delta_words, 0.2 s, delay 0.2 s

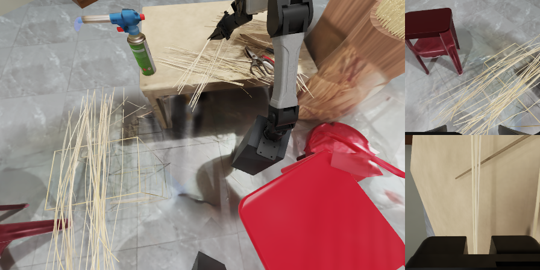R 34 568 723, -68 67 30, 59 74 -31, 2. L -290 367 -167, -69 65 32, 43 1 90, 74. Camera 608, 0 93 38, 100 0 0

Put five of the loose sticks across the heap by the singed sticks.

R right 4 down 5 near 5 tipnear 1 tipright 4 open 17 L right 0 tipaway 0
